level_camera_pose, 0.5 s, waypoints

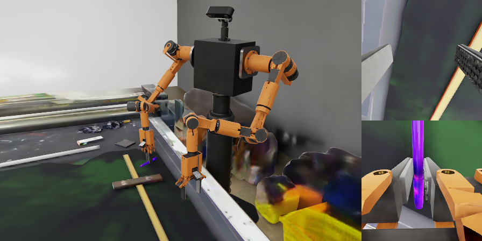R -184 855 1668, 7 100 -5, -77 9 63, 13. L 43 756 1153, -1 100 0, -81 -1 -59, 72. Base. Camera 899, 0 34 94, 100 0 0
R454714667507600495423509563013 L511689538499600500419499441072 B500500500

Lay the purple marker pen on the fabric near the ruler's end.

R456717666500600500416501554000 L511689538500600500420500440073 B500500499
